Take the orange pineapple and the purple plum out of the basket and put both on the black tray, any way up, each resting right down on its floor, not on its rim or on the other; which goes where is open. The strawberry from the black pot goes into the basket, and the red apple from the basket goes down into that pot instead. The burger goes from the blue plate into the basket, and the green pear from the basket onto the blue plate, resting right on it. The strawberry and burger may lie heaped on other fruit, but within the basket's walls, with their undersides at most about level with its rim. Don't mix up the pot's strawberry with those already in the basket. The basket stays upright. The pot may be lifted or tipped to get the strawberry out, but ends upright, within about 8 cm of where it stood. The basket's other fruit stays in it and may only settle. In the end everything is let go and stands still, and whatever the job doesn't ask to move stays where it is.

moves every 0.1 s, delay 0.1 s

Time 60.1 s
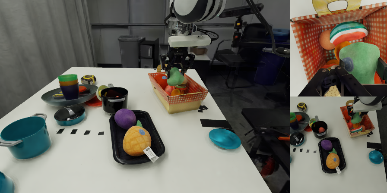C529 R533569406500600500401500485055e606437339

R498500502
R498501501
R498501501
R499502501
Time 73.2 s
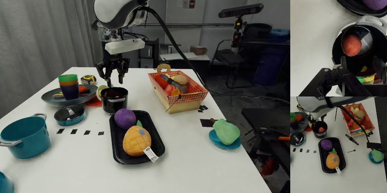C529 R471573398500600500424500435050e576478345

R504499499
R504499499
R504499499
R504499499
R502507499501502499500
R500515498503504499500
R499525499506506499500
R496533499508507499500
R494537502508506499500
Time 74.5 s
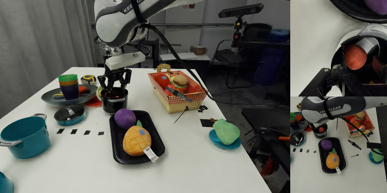C529 R473584396503600502421503439050e574482344

R492514508506502501500
R491514508505502501500
R492515507505502501500
R491513507505502501500
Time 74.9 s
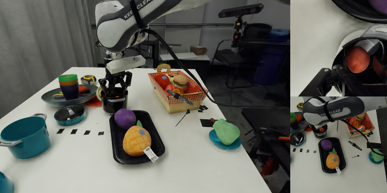C529 R474587397503600503420504440050e574483344

R491514508506502500493
R492514508506502500493
R491514508506501499494
R491514509507501499500
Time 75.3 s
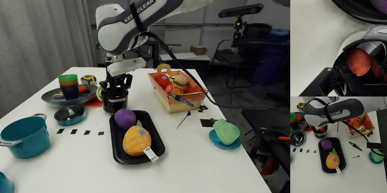C529 R474589397503600503420504440043e574484344

R490512509507501500500
R491510509507501500500
R491507508506501500500
R490506508506501500500
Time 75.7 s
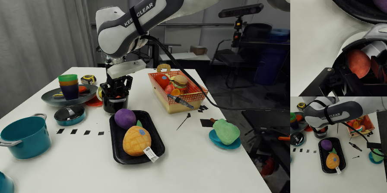C529 R474591397504600503420505440043e574486344

R490506508506501500500
R490506508506501500500
R491506507506501500500
R492504504504500501500
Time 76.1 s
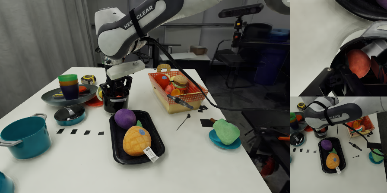C529 R474592398504600506420507441043e573487344

R495504502
R497504501
R498504500
R499504500
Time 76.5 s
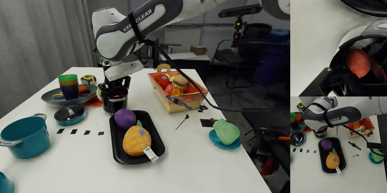C529 R472592399504600509420508441043e573489344

R499504500
R499504499
R499504499
R499504500
R499504500
R499504499
R499504499
R499504499500500500460
R499504499500500500460
R499504499500500500460
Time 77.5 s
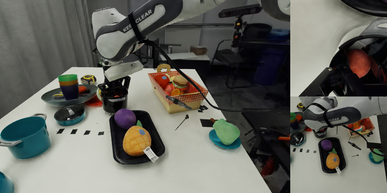C529 R472592399504600509420509441038e573489344

R499502499499500500466
R500502499499500500466
R500501499499500500466
R501502499
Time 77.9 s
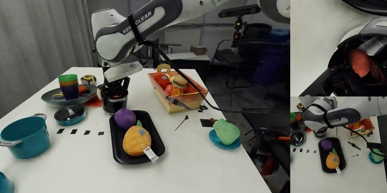C529 R471592399504599509420509441035e573490344

R501501499
R501501499
R501501499
R502493498
R502484497
R502472495
R502460494
R501449494
R502441493
R504451494
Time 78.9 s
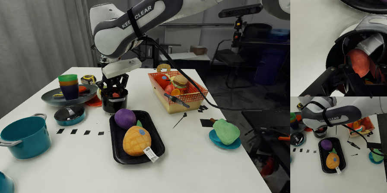C529 R470587399503599510420508441035e573488343

R506464495
R507476497
R508484497
R508486497
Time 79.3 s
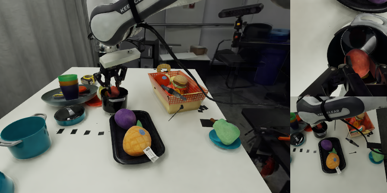C529 R469580398503600509420508441034e574484343

R508486497
R507486497
R507487497
R506492497
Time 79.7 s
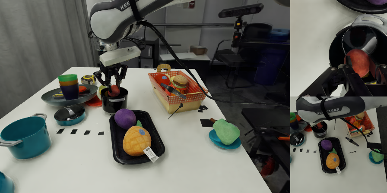C529 R470578398504600509420508441034e574483343

R505497498
R503501498
R501503500
R499503501
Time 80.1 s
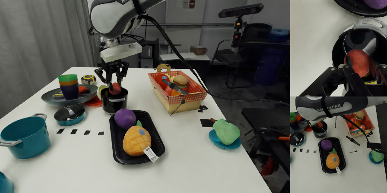C529 R472576397505600508420509441034e574480342

R498502502
R497501502
R496500502
R496500502
R496500502
R497501501
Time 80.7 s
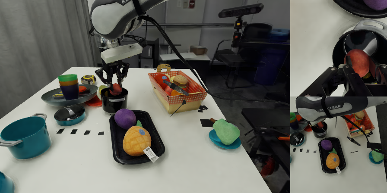C529 R472576397505600508420509441034e574480342

R498501501
R498501501
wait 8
R502491501500498500490
R504481501500495500490
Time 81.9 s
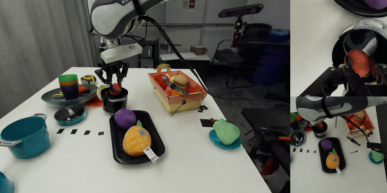C529 R472576397504600508420509441034e575480342

R514470502499489500490
R523462501498484500490
R536461501497480500490
R548464499496479499490
